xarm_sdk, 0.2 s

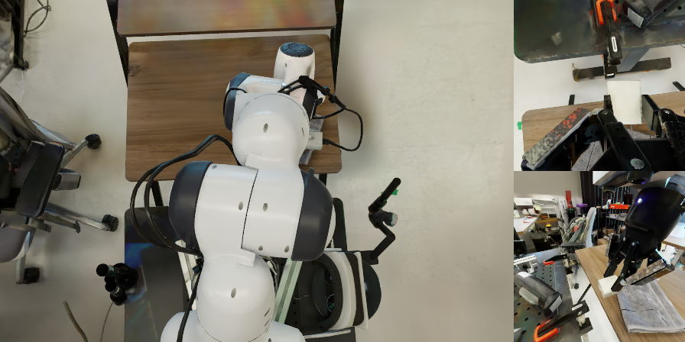R 432 -116 132, -42 2 -90, 8 100 -1, 37. Camera 99 -47 1297, 25 0 -97, -1 -100 -1
arm.set_servo_cartesian([432.4, -115.6, 132.0, -179.4, -25.2, 175.4])
arm.set_gripper_position(356)

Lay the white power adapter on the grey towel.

arm.set_servo_cartesian([476.9, -121.3, 109.0, -179.8, -27.3, 166.1])
arm.set_gripper_position(1)
